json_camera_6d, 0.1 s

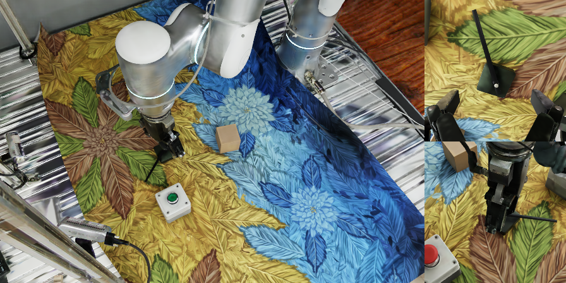R -139 13 1033, -3 46 89, -75 -60 28, 91. Camera 987, 4 -45 -89
{"arm": {"position": [-0.139, 0.013, 1.033], "rotation": [-0.661, 0.657, -0.362, -0.749, -0.601, 0.278], "gripper": 0.091}}

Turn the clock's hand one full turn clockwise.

{"arm": {"position": [-0.136, 0.010, 1.036], "rotation": [-0.660, 0.658, -0.363, -0.751, -0.599, 0.277], "gripper": 0.091}}
